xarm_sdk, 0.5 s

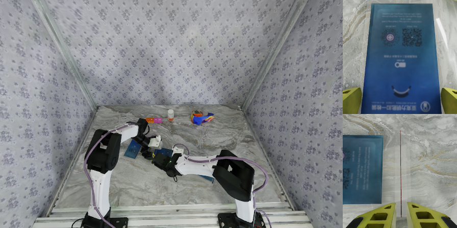R 275 -28 16, 53 -17 -83, -26 -97 3, 9. L 354 86 13, -17 -61 -77, -97 25 1, 74. Camera -76 25 811, 68 -3 -73, -3 -100 1
right.set_servo_cartesian([274.7, -28.3, 16.3, 177.7, -33.7, -13.7])
right.set_gripper_position(86)
left.set_servo_cartesian([354.4, 86.0, 13.4, 179.1, -39.2, -104.1])
left.set_gripper_position(681)

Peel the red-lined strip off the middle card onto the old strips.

right.set_servo_cartesian([294.7, -31.7, 107.7, 179.0, -37.3, -9.3])
right.set_gripper_position(0)
left.set_servo_cartesian([354.5, 87.6, 12.4, 178.9, -38.9, -103.9])
left.set_gripper_position(583)
